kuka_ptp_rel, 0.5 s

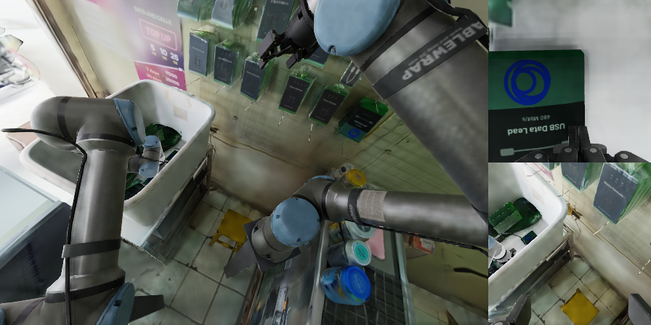R joints -72 -54 -110 -79 84 15, 370 -353 435, 48 3 -88, 2 -100 -2, 88. L joints -103 -163 -87 -21 89 300, 585 34 -343, -1 0 -100, 73 -68 0, 4. Camera -59 -40 663, 49 -36 -80, -37 -91 19

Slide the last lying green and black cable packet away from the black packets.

L: PTP_REL {A1 0.00, A2 -0.52, A3 0.41, A4 0.12, A5 0.00, A6 0.00}
L: GRIP(4.1)
